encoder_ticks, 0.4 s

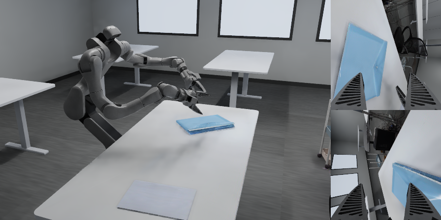R joints -38 -3 -26 -107 108 -20 -53, 580 177 195, 57 70 -44, -27 -34 -90, 119. L joints 81 62 -33 -99 -158 43 39, 506 361 181, 65 -48 -59, 47 -35 81, 119. Camera 982 -1666 838, -32 88 -34, 94 34 0
1611,2017,1757,834,3277,1818,1440,119,2970,2756,1676,925,246,2542,2492,119

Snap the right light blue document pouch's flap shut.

1612,2017,1757,832,3281,1817,1444,120,2971,2758,1674,925,239,2543,2492,120
